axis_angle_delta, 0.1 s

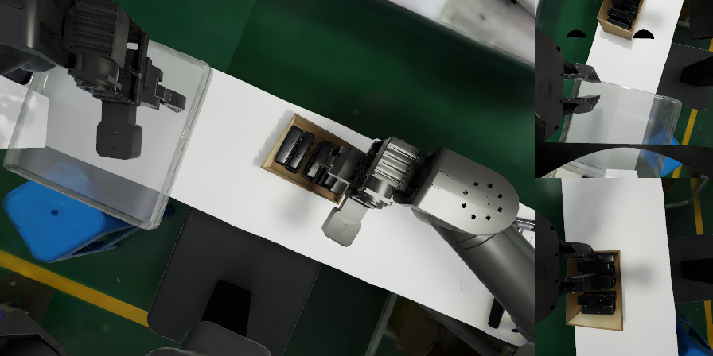R 405 -79 57, 0 0 -100, 9 100 0, 34. L 384 299 142, 0 0 -100, -25 97 0, 34. Camera 358 64 718, -5 -1 -100, 39 -92 -1

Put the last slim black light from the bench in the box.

right position: 0.1 -0.1 2.9; rotation: -0.26 -0.96 -0.14 0.3; gripper: 3.4
left position: 0.0 0.0 0.0; rotation: -0.66 0.31 -0.69 0.1
